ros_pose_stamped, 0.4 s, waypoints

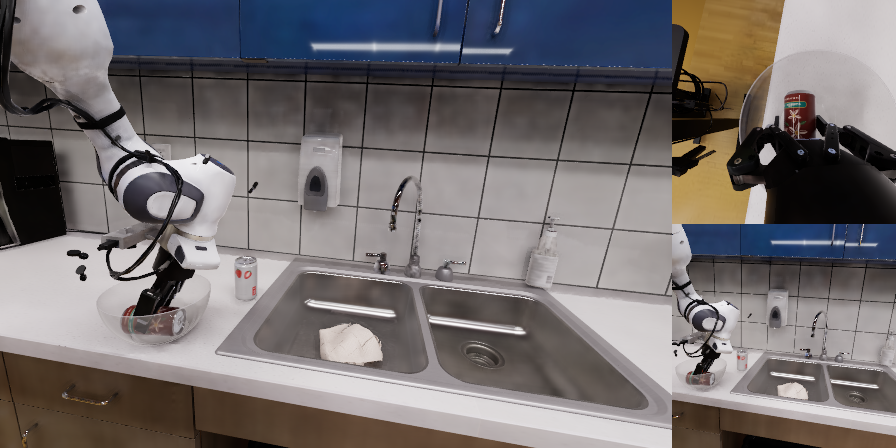R 521 74 38, -7 40 -91, 99 16 -1, 66. Camera 27 -340 384, 97 11 -23, 13 -99 6
pose: {position: {x: 0.5206, y: 0.0740, z: 0.0380}, orientation: {x: -0.635, y: -0.744, z: -0.131, w: 0.162}}
gripper: {position: 0.0662}

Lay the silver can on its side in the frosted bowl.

pose: {position: {x: 0.5204, y: 0.0686, z: 0.0386}, orientation: {x: -0.635, y: -0.743, z: -0.135, w: 0.161}}
gripper: {position: 0.0669}
